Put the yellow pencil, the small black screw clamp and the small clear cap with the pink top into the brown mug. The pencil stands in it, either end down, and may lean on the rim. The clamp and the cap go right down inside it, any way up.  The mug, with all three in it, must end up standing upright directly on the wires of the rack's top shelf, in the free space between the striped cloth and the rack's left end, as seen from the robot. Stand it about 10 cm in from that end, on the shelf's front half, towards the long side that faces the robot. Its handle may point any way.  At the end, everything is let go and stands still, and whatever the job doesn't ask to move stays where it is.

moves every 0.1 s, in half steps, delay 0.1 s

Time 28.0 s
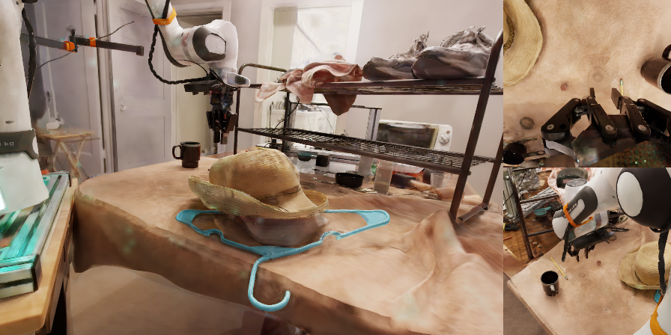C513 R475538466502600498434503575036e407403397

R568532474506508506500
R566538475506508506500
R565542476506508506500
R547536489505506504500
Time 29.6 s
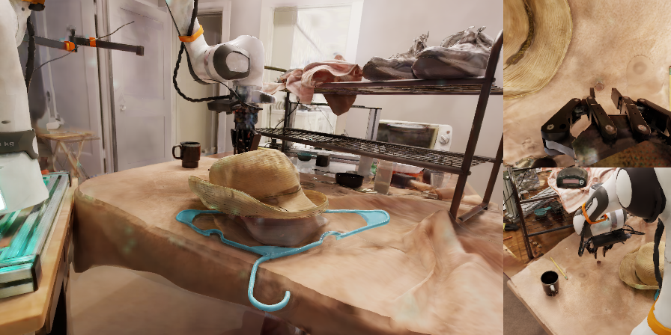C513 R494550453502600498445503583036e420410399

R514520508506500503500
R511516510506498503500
R509512511506498503500
R508512509505498504500
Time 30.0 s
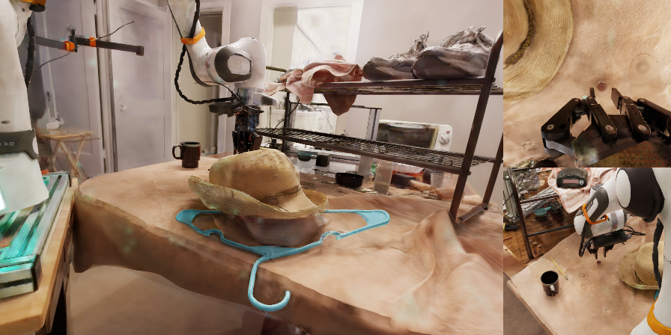C513 R495551452502600498445502584036e421410400

R508512509505498504500
R507512508
R506508506
R503504505
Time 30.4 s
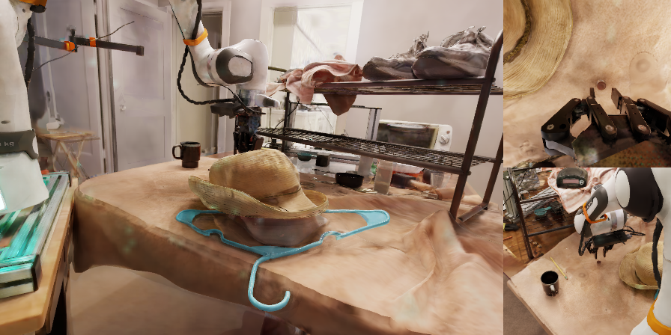C513 R496552453500600500445500584036e422411400

R500500504
R497498502
R496498500
R496498500
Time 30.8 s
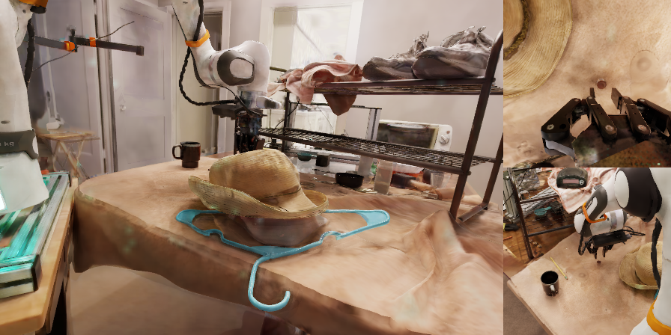C513 R496553454500600500445500583036e423412400

R496498498
R496498498
R498498497
R496498498
R496498498
R496498498
R496498498
R496498498
R496498498
R496498498
R496498498
R499496498
R499496498
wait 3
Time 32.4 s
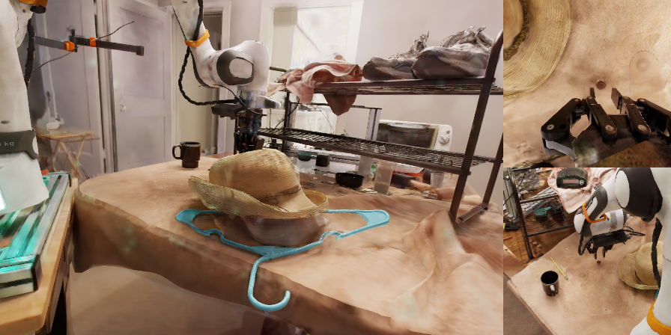C513 R496552453500600500445500583036e423412400

hold
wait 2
R498514501500500500508
R497528499500500500508
R498528501500500500505
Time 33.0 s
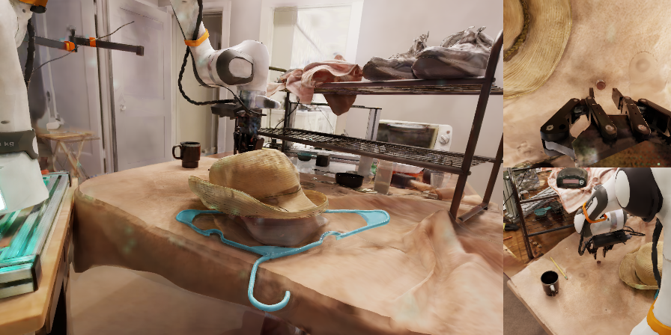C513 R496553453500600500445500583042e423412400

R502536503
R506540506
R507542508
R509536507
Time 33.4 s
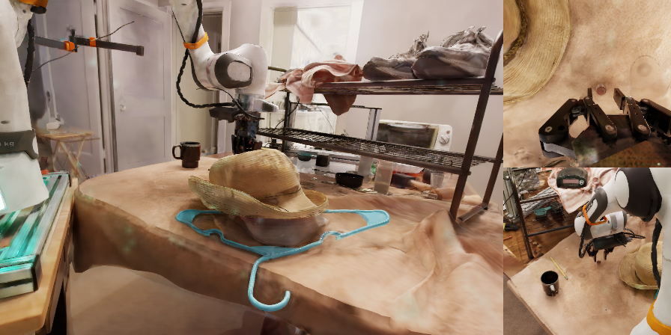C513 R494556452499600500445499583045e423413401

R510532508
R510530508
R510530508
R510532508
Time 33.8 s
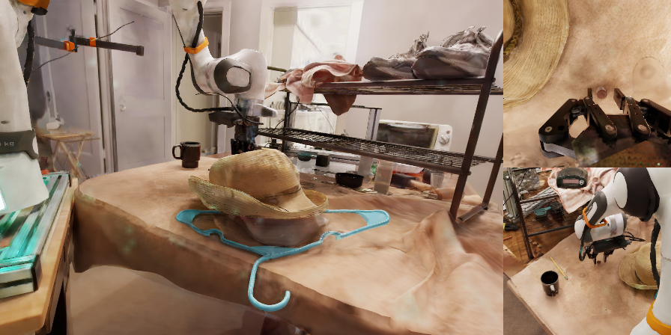C513 R494559452498600500445499583045e425414401

R510532508
R510528508
R511522507
R511518507
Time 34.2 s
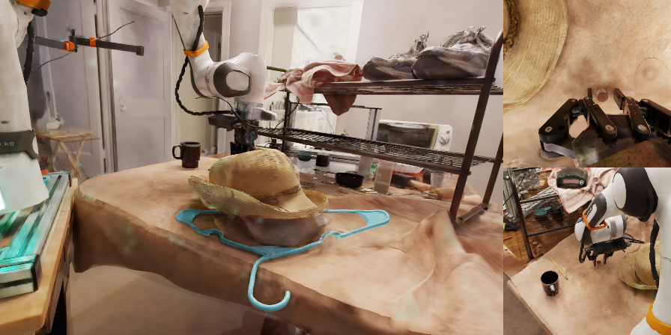C513 R493561452498600500445499583045e426415402

R512514509
R512514509
R512514509
R511514507
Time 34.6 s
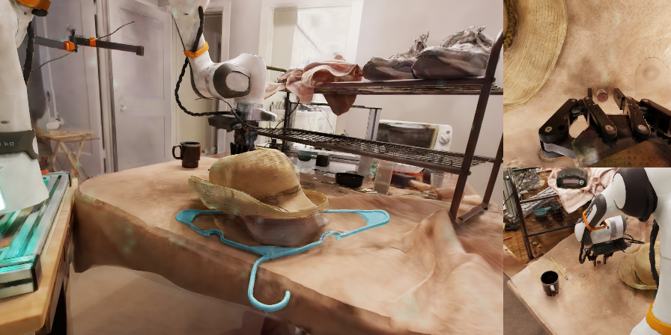C513 R494561453499600500445499583045e426415402

R509510507
R508506505
R506502503
R503498501
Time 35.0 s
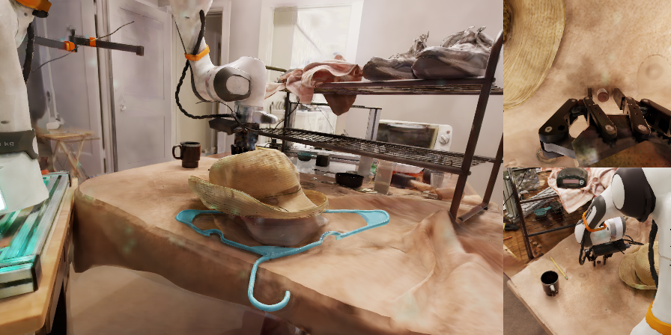C513 R495563453499600501445499583045e427416403

hold
hold
hold
hold
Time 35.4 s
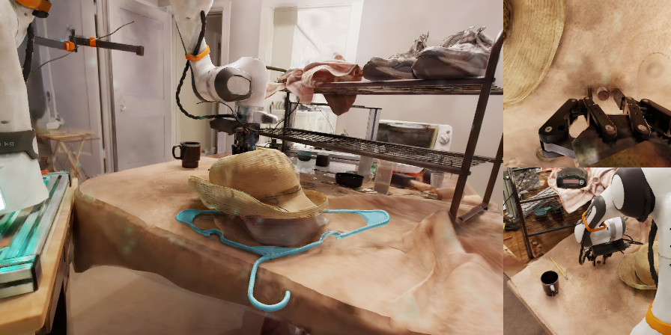C513 R495563454500600501445499583045e427417403

hold
R498498497
R500498496
R500498496
R500498496
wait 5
R497498499500500500460
R497498499500500500460
R497498499500500500460
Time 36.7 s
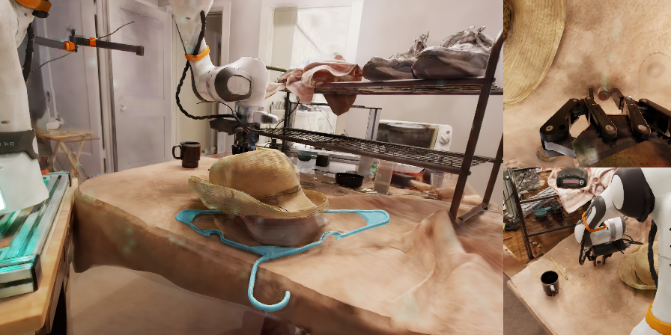C513 R495563453500600501445500583036e427417403

R497498499500500500468
R499498498500500500478
R499498498500500500481
R499498498500500500481
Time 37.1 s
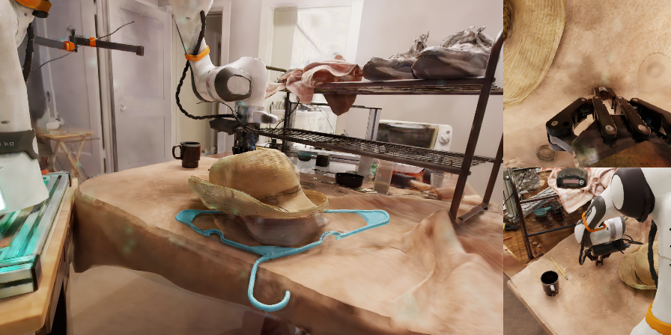C513 R495563453500600501445500583020e427417403

R497500499500500500481
hold
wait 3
R491456508
R481412516
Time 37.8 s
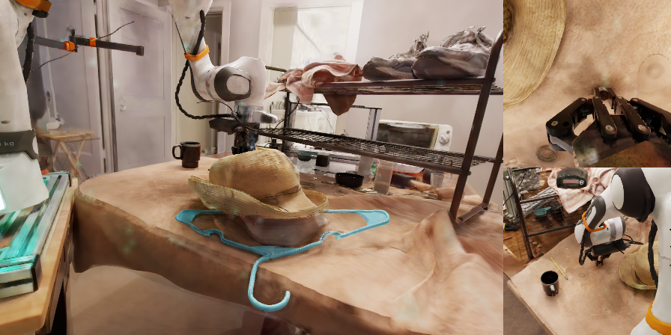C513 R495563453500600500445500583019e426416403

R462386527
R446376534
R433398537
R432426535
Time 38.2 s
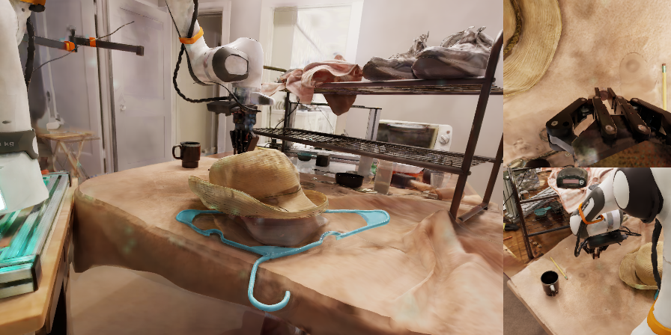C513 R491548458501600500444500583019e419410400

R434454534
R437472535
R439480538
R438484541
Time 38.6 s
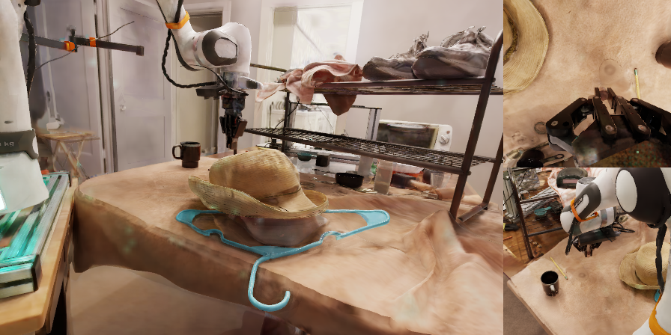C513 R482540463501600501444500583019e411404398

R437484542
R437484542
R437482542
R439482543
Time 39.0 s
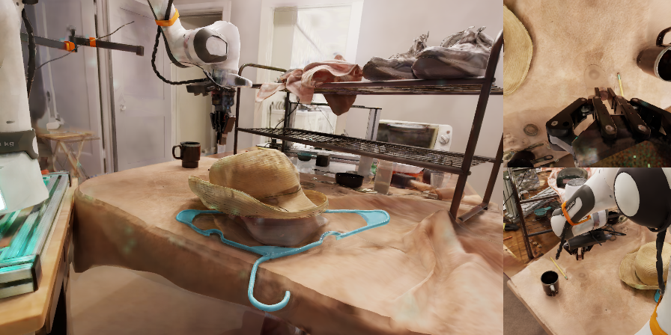C513 R473537470501600501444500583019e407403399

R439482543
R441482542
R441484542
R441486542
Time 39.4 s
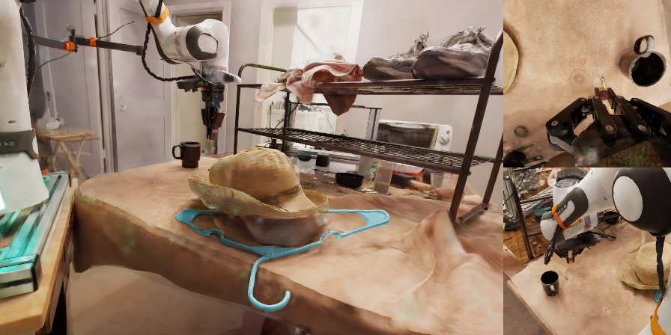C513 R464535477501600501444499583019e404402399

R441490542
R439494543
R444500540
R451504536
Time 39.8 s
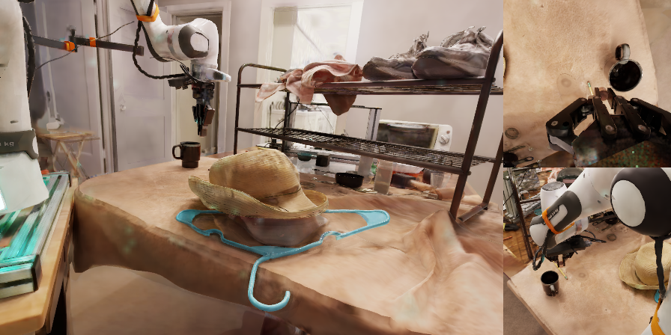C513 R455534483501600501445499583019e401401400

R460506531
R475506521
R481508518
R483510519
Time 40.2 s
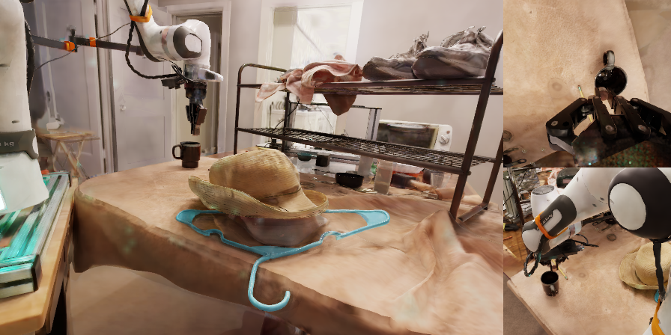C513 R449534487501600501445500583019e400401401

R483510519
R483512522
R483514522
R483514522
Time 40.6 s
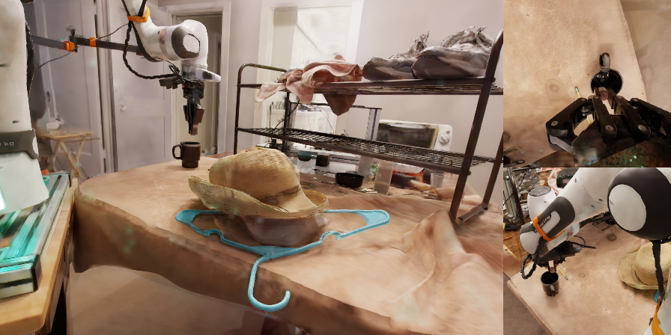C513 R446534489501600501445500583019e399401401

R485516523
R491514519
R496512516
R500510516
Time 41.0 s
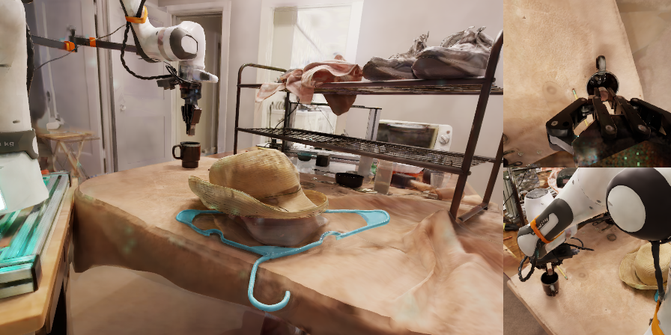C513 R444534489501600500445500583019e399402402

R500510516
R500510516
R500510516
R502508515
R504506514
R506504510
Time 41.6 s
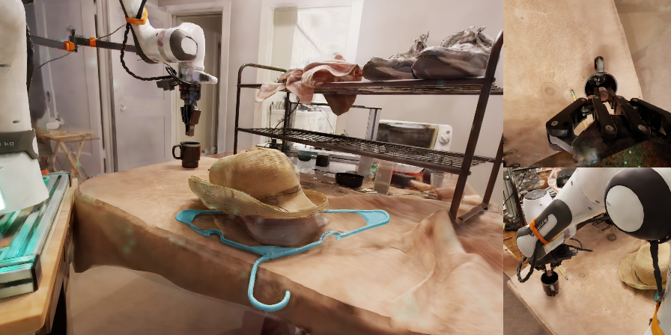C513 R443535490500600500445500583019e400402403

R506502506
R505500501
hold
hold
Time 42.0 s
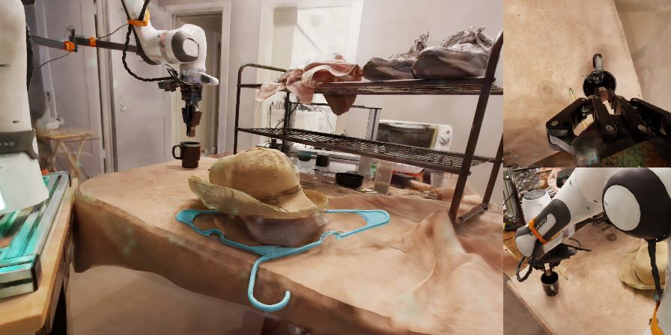C513 R444536492500600500445500583019e401403404

hold
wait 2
R498518497
R500538496
R500538496
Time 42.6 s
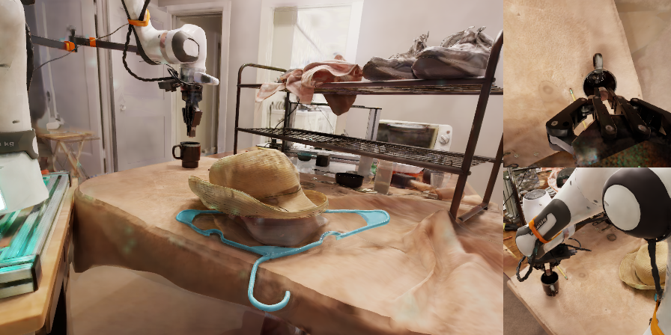C513 R444536492500600500445500583019e401403404

R499546494
R500546493
R500544493
R500532493
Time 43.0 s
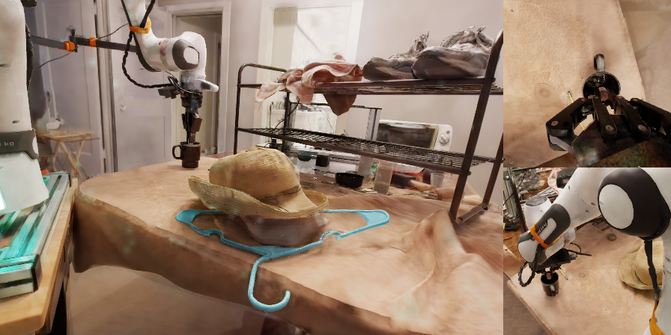C513 R444542492500600501444499583019e404405406

R502528492
R502524492
R504524491
R504524491
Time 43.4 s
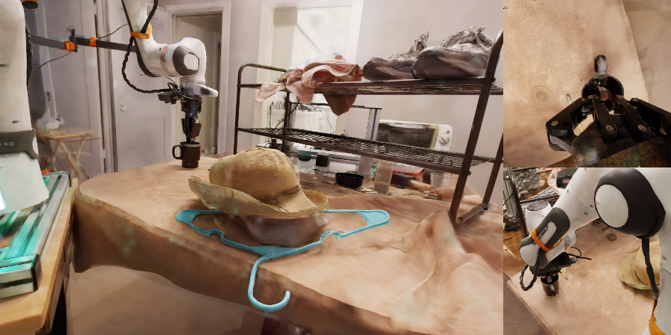C513 R444546492499600501444499583019e405406408

R504524491
R502524492
R502520492
R502514492
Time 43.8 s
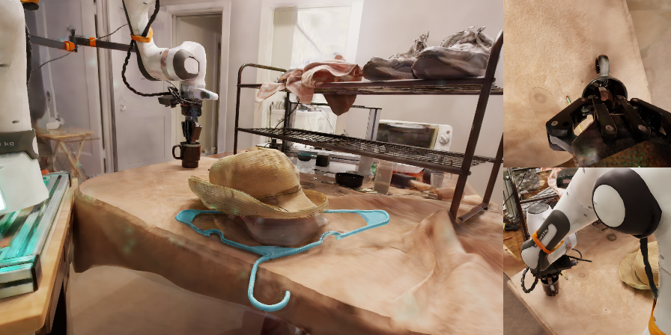C513 R444549491499600501444499583019e406407409

R502510492
R502506492
R502504492
R500504493
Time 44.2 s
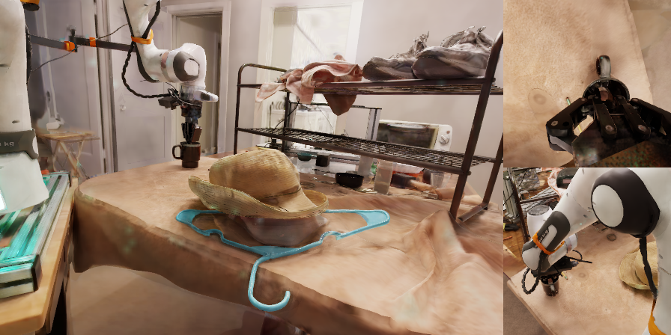C513 R444550491499600501444499583020e407408410

R500502496
hold
hold
hold
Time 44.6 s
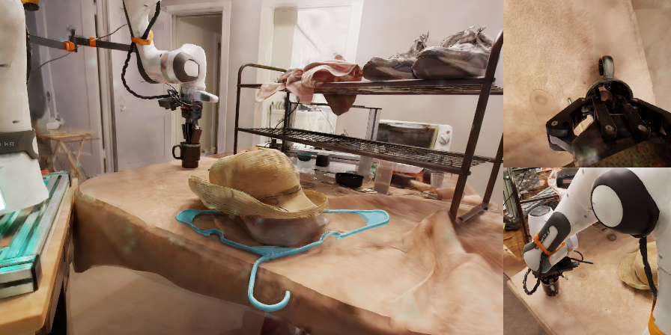C513 R444551490500600501445500583020e407408410

hold
hold
hold
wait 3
R499498498500500500514
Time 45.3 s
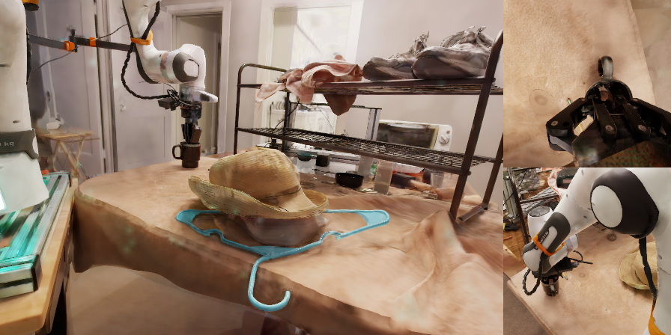C513 R444551490500600500445500583020e407408410

R499498498500500500508
R499498498500500500508
R499498498500500500507
hold
